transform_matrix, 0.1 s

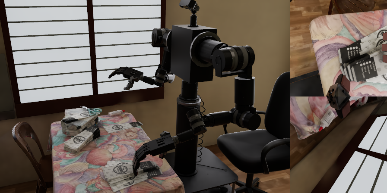R 353 -473 239, 93 1 -38, 1 -100 0, 117, tips -37 84 167, 68 210 227, 65 238 202, 65 258 170. L 412 408 64, 17 -82 -55, -72 -48 50, 117, tips -32 -92 163, 54 -217 211, 48 -243 186, 46 -261 153. Camera 947 1677 957, -32 -88 -34, -94 34 0
right matrix: 0.377 0.006 0.926 0.353 -0.002 -1.000 0.007 -0.473 0.926 -0.004 -0.377 0.239; gripper: 0.117; thumb: -0.037 0.084 0.167; index: 0.068 0.210 0.227; middle: 0.065 0.238 0.202; ring: 0.065 0.258 0.170
left matrix: 0.672 -0.722 0.165 0.412 -0.318 -0.483 -0.816 0.408 0.669 0.495 -0.554 0.064; gripper: 0.117; thumb: -0.032 -0.092 0.163; index: 0.054 -0.217 0.211; middle: 0.048 -0.243 0.186; ring: 0.046 -0.261 0.153

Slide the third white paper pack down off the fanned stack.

right thumb: -0.037 0.085 0.167; ring: 0.065 0.257 0.170
left matrix: 0.671 -0.723 0.165 0.414 -0.319 -0.482 -0.816 0.406 0.670 0.495 -0.554 0.065; index: 0.053 -0.217 0.211
